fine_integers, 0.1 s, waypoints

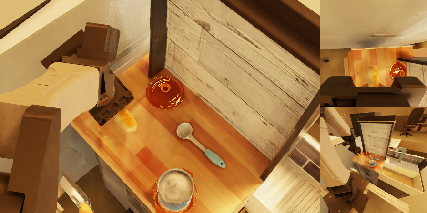R 306 218 75, 25 34 -91, 97 -9 23, 28. Camera 107 -119 806, 33 35 -88, 73 -69 0
30622,21804,7462,-21691,-20658,-6499,2787

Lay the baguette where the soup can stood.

28535,24758,7433,-22417,-19576,-6153,1484
